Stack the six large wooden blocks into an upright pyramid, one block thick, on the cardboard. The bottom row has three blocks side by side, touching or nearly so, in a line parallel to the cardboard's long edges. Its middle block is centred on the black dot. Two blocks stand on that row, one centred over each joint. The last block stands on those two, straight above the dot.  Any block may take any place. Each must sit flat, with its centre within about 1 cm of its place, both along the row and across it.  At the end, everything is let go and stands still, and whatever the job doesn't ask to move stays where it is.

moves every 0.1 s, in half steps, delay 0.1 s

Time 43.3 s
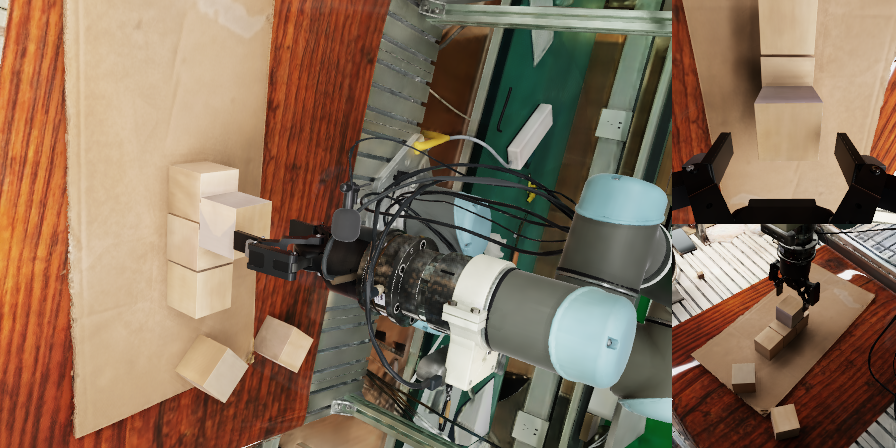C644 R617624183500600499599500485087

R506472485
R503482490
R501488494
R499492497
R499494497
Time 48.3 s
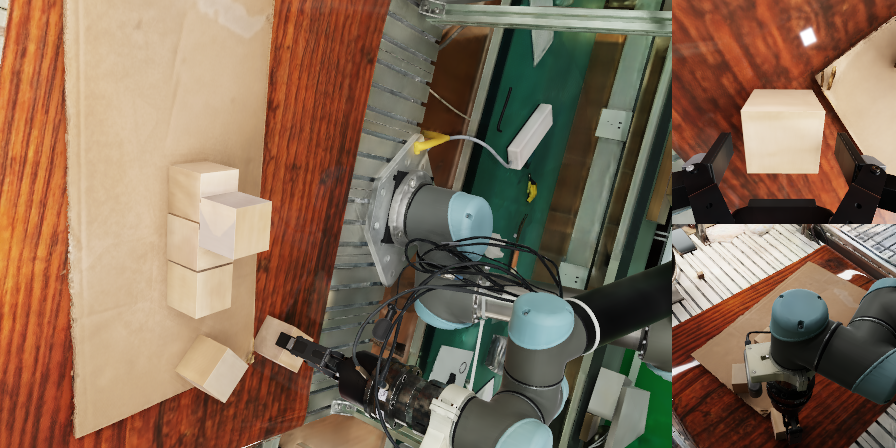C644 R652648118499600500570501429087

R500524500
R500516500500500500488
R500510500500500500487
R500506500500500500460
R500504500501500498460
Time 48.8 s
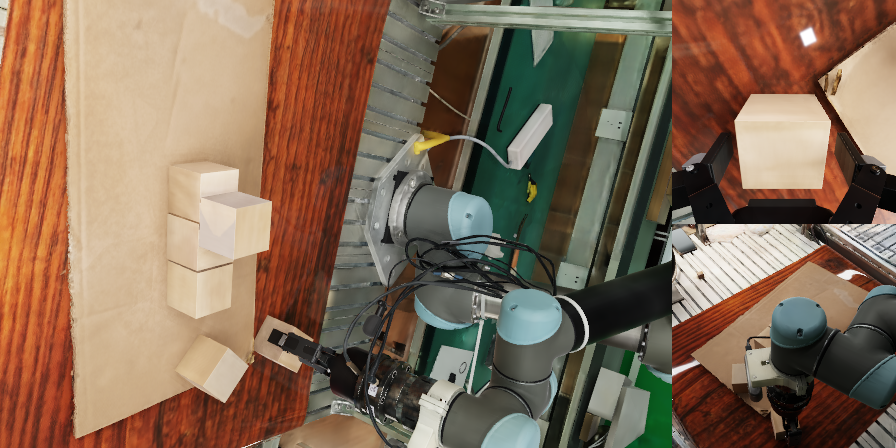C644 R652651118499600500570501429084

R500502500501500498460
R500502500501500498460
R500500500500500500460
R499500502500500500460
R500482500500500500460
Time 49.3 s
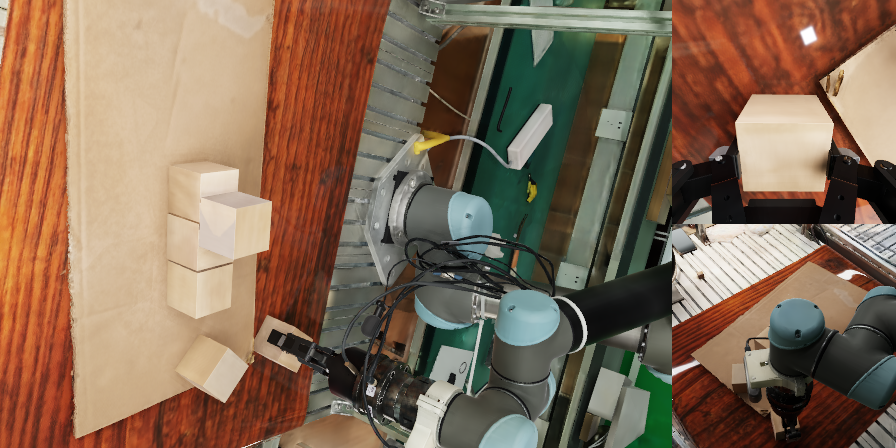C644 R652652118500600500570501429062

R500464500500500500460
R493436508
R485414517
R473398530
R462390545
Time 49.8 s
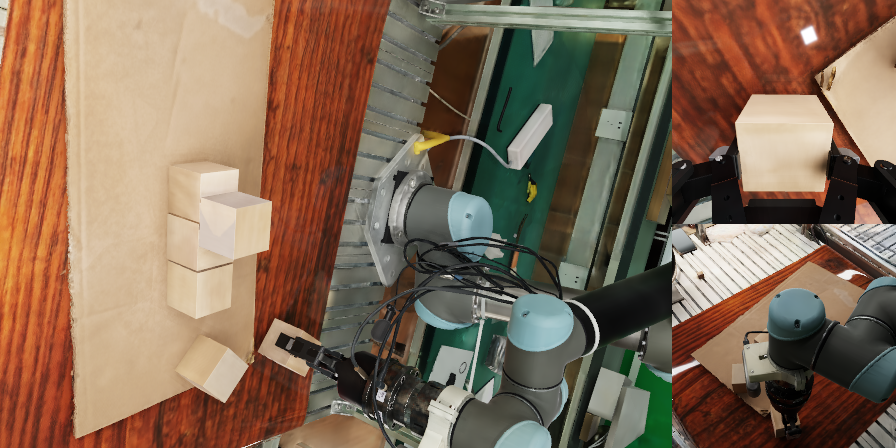C644 R651646118500600500570500429062

R463406543
R467424541
R478448529
R486468520
R491482511
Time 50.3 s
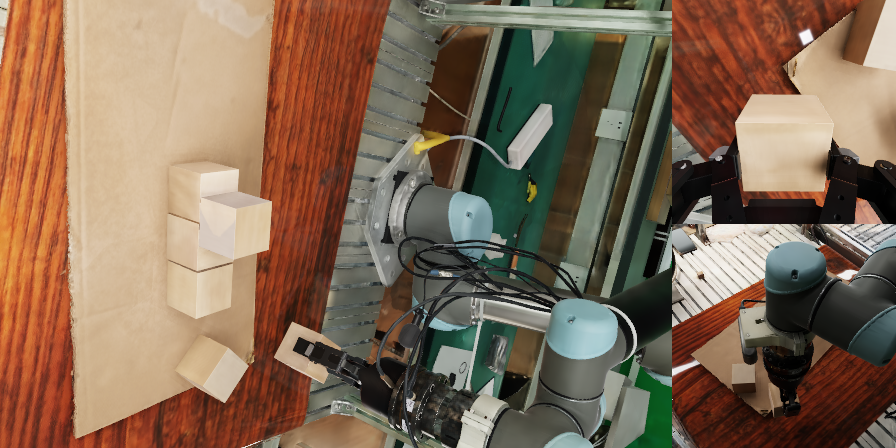C644 R646634124500600500570500429062

R496490507
R498494503
hold
hold
hold
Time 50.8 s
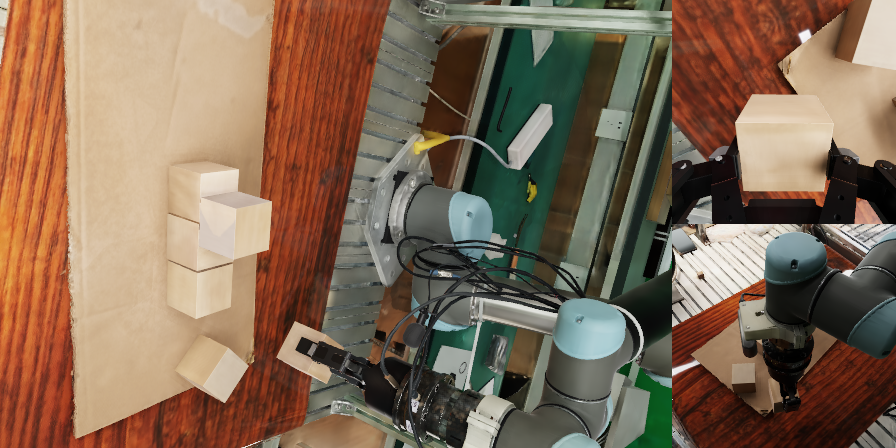C644 R646632125500600500570500429062

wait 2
R496500502500498500490
R485498510500492500490
R470496524500484500490
R450494542500476500490
R431492559500466500490
R415490578500458500490
R403490594500450500490
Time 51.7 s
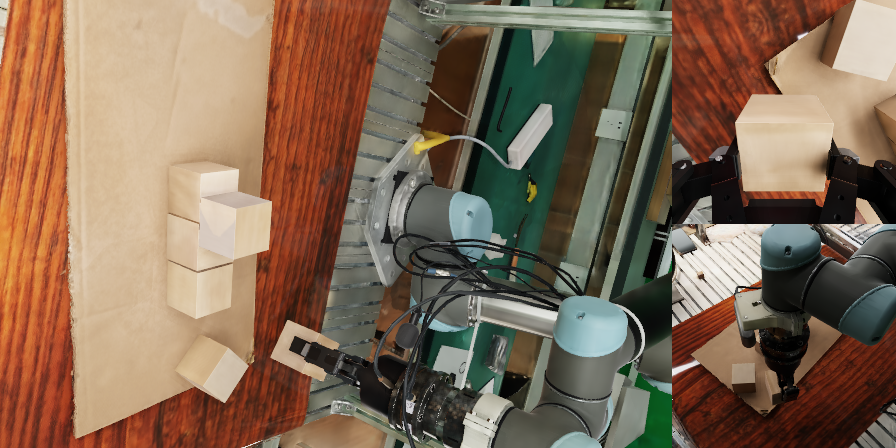C644 R640631129500600500577501436062

R397492609500446500490
R395494619500442500490
R396498625500442500490
R403500626500442500490
R412502622500446500490
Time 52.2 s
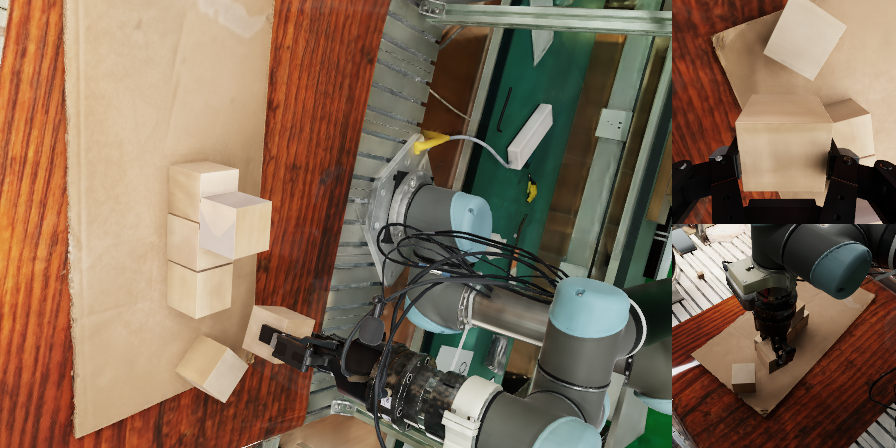C644 R625629145499600500591501459062

R425504611501452498490
R440506595499460497490
R456506571499472497490
R472506548498482499490
R486506529500490500490
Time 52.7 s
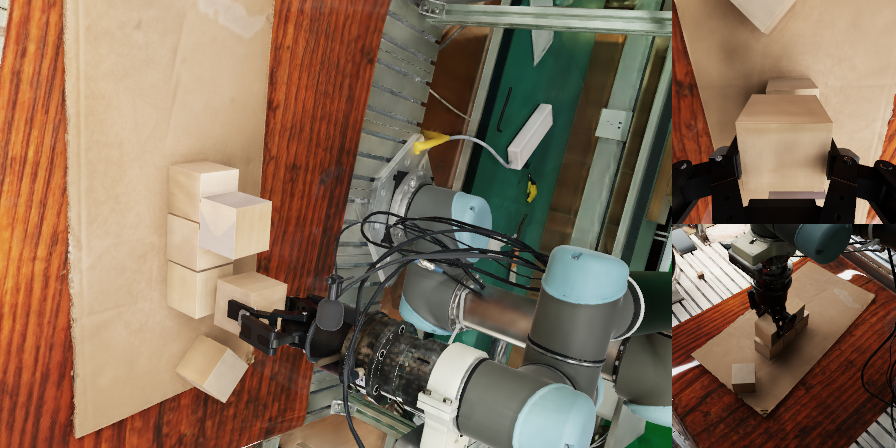C644 R615629161499600500598501482062

R494504515
R496504507
R498502503
R499504502
hold
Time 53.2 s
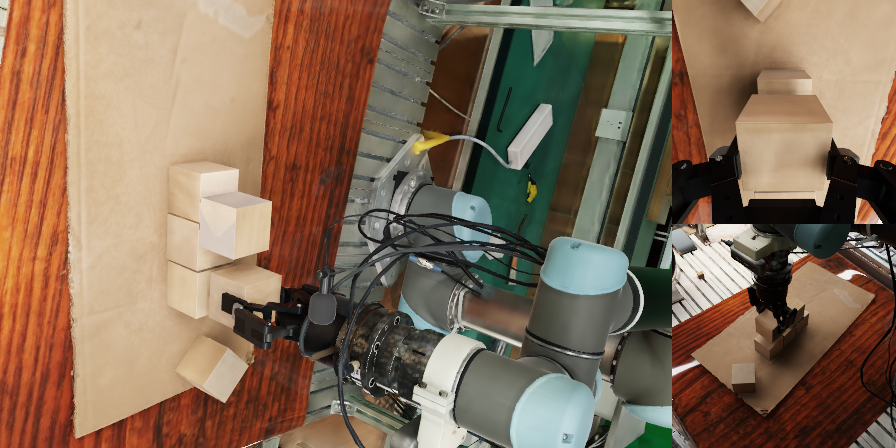C644 R613630163499600500599501485062

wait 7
R501504510
R504510521
R505516531
R506518536
R503520530
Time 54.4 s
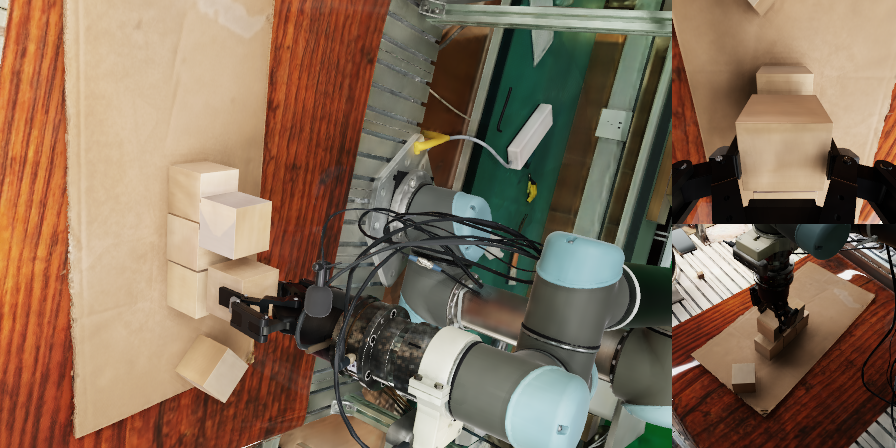C644 R614631165499600500599501485062

R502520520
R502516513
R500512507
R500508504500500500525
R499506502500500500525
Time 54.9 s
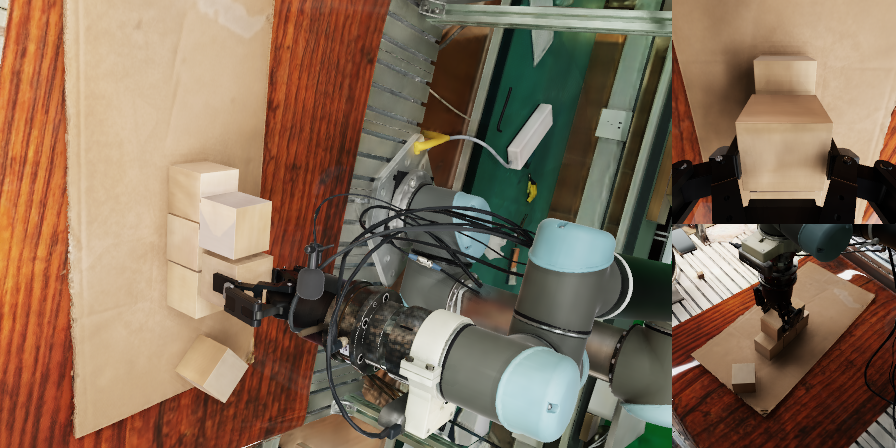C644 R614634168499600500599501485062

R499504502500500500525
R499502502500500500525
R500468500500500500525
R500434500500500500511
R501406487
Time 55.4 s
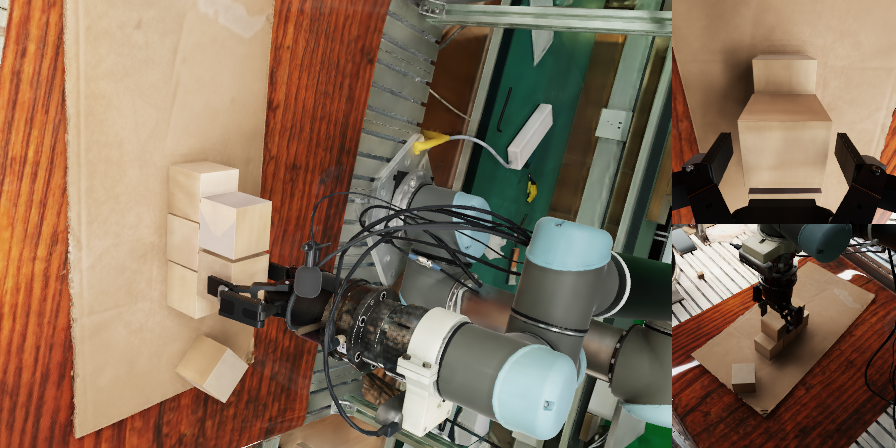C644 R614634168500600500599500485087

R500388472
R500400465
R500420461
R501446470
R501466479
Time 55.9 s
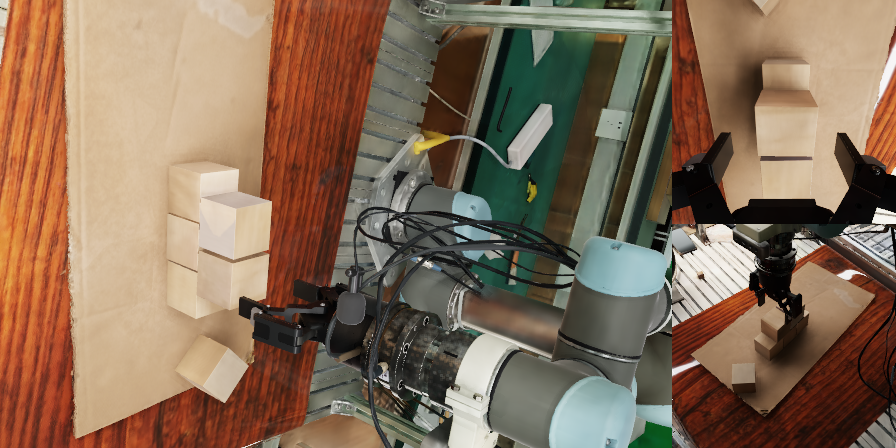C644 R614621165500600500599500485087

R500478488
R500486493
R500490496
R500492496
R499496497
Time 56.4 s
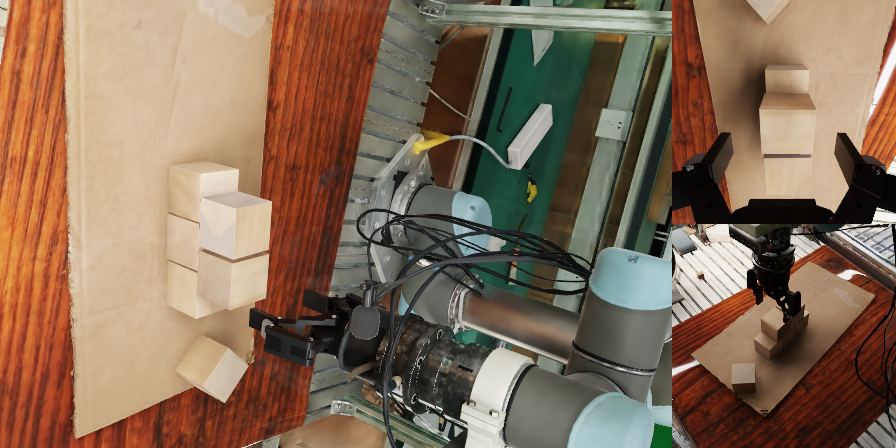C644 R614618163500600500599500485087

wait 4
R499504497
R499510490500506500500
R495518476500516500500
R494528459500526500500
R492538442500538500500
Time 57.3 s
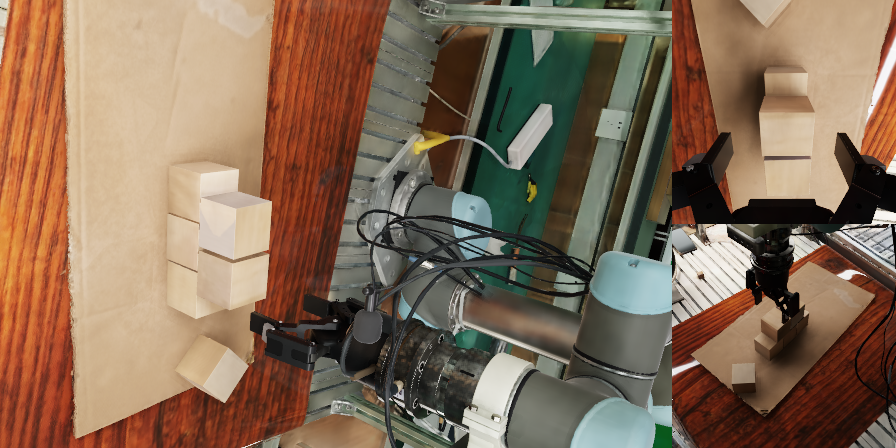C644 R614618162499600500598501482087

R491546428500548500500
R494556415499556497500
R495562406499562497500
R499566400499566497500
R501566396498566499500
